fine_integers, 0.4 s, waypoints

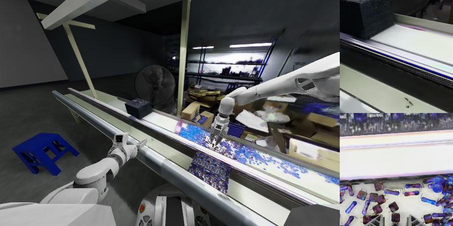R 387 -307 156, 0 1 -100, 60 80 0, 22. L 311 239 256, 89 0 -46, 0 -100 0, 118. Base. Camera -116 26 709, 86 0 -51, 0 -100 0
38680,-30690,15552,-9874,-29799,-83,2195,31122,23881,25591,-26804,-33,-16366,11846,0,0,0

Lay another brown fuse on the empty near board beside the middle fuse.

38686,-30594,15293,-9708,-29910,-102,1353,31101,23880,25600,-26799,-12,-16337,11852,-27,4,-5
